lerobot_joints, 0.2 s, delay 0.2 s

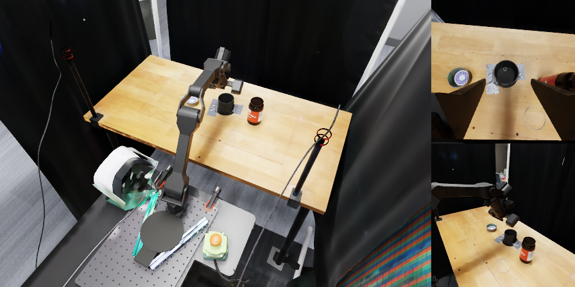R joints 11 130 121 -50 0 0, 554 104 154, 52 9 -85, 18 -98 0, 81. Camera -377 -386 1031, 55 32 -77, 50 -87 0
{"j1.pos": 10.8, "j2.pos": 129.5, "j3.pos": 120.6, "j4.pos": -49.7, "j5.pos": 0.4, "j6.pos": 0.2, "grip.pos": 94}

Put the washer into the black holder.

{"j1.pos": 10.8, "j2.pos": 128.1, "j3.pos": 119.7, "j4.pos": -49.8, "j5.pos": 0.2, "j6.pos": 0.3, "grip.pos": 100}
